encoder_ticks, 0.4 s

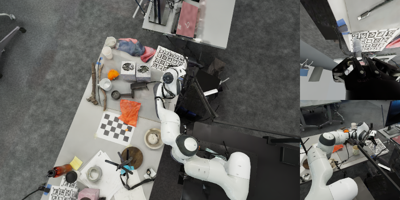R joints 1 81 -72 -87 58 141 36, 433 -656 142, -17 -58 -79, 96 -28 0, 27. Camera 503 -60 1437, 6 -23 -97, -97 -23 0
2063,2972,1225,1053,2713,3647,2462,27

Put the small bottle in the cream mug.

2305,2898,1143,882,2667,3555,2523,0
